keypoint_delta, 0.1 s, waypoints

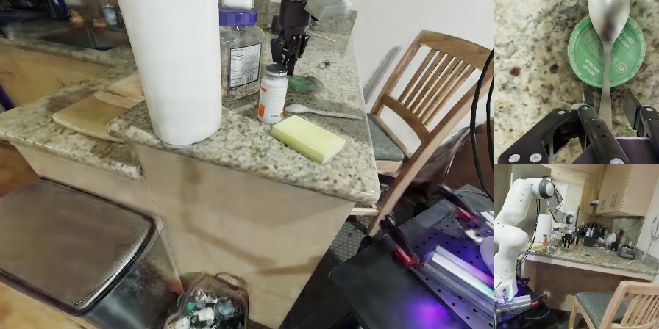R 120 213 634, 1 100 0, -70 1 -72, 35. Camera 238, 4 66 75, 100 -6 0

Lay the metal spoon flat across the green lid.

R504465500495500498502499504
